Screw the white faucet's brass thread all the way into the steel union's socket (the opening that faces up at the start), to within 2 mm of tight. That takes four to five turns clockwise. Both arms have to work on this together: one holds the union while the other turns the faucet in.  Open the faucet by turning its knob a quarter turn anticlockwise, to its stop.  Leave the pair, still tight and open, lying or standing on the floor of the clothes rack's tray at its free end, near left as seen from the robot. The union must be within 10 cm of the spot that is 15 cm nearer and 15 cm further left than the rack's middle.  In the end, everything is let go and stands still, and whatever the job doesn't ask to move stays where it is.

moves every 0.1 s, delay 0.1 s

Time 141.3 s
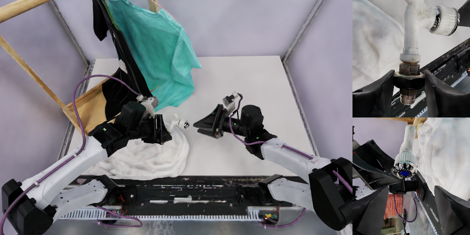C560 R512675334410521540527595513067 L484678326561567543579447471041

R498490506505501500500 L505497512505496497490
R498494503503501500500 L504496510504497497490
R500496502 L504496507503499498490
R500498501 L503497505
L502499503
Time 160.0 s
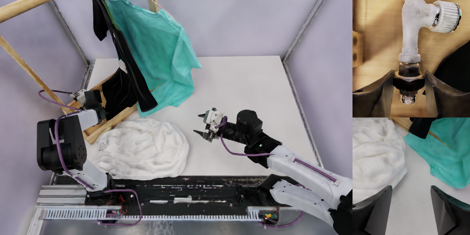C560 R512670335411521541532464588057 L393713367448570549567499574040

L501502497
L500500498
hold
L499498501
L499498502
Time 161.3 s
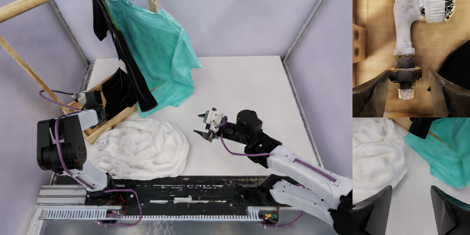C560 R512670335411521541532464588057 L394714364448573546568502573055

L498493507504499501500
L498493507504499501500
L503475501504499500500
L509457496504499500500
L516442488504499500500
L521433485504499500500
L525437480503498500500
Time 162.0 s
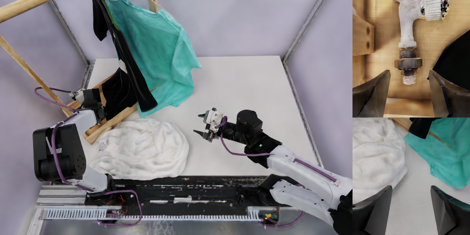C560 R512670335411521541532464588057 L397701362448570549569500573055

L526446473
L518468476497497499500
L510484483496497499500
L502496490497496499500
L501499495498497499500
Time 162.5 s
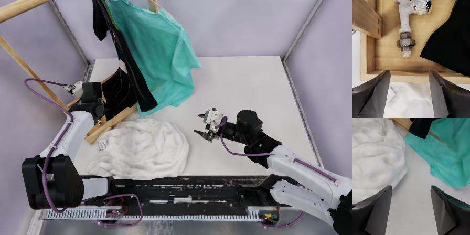C560 R512670335411521541532464588057 L403688356448570549569501573055

L501496500
L502495502
L501495503
L501496503
L501499502
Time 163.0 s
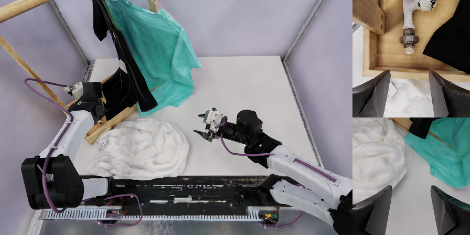C560 R512670335411521541532464588057 L403687356447570548567500574055

hold
hold
hold
hold
hold
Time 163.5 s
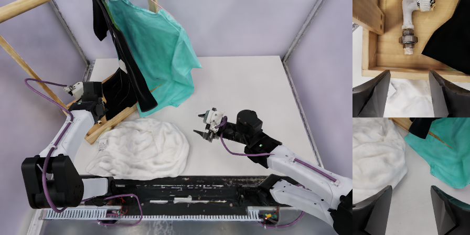C560 R512670335411521541532464588057 L403688356447570547567500574055

hold
hold
hold
hold
hold
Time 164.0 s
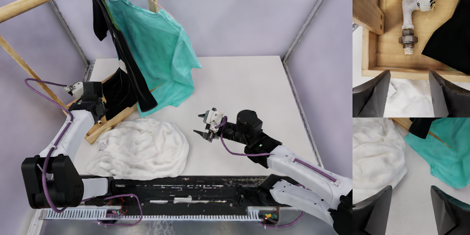C560 R512670335411521541532464588057 L403688356447570548567500574055

hold
hold
hold
hold
hold
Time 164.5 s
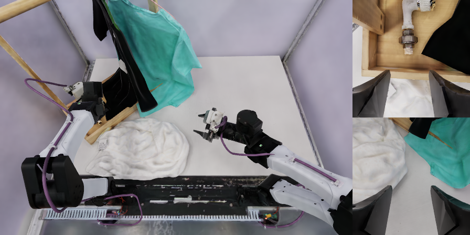C560 R512670335411521541532464588057 L403688356447570548567500574055

done
